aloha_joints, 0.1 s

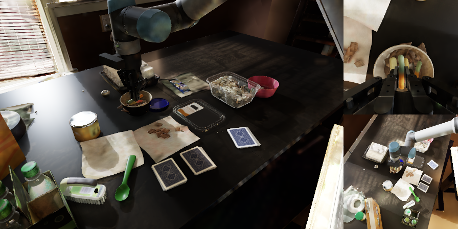R joints -187 -52 84 -123 -90 -93, 705 45 83, 0 0 -100, 100 -8 0, 10. Camera 190 499 473, 50 -64 -58, -80 -60 -3
[-3.269, -0.901, 1.473, -2.142, -1.569, -1.621, 0.12]

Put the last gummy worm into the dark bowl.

[-3.269, -0.896, 1.476, -2.146, -1.572, -1.627, 0.00]
